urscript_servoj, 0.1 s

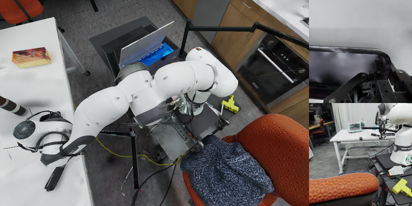R joints -90 64 -22 -66 22 140 -10, 790 -224 21, 22 -13 -97, 25 97 -8, 14. Camera 425 199 847, -26 -37 -89, -82 57 0
servoj([-1.5788, 1.1085, -0.3842, -1.1537, 0.3913, 2.4470, -0.1740])
rq_move(215)

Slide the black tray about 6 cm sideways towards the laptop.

servoj([-1.5486, 1.0037, -0.3832, -1.3476, 0.3977, 2.5132, -0.2134])
rq_move(254)
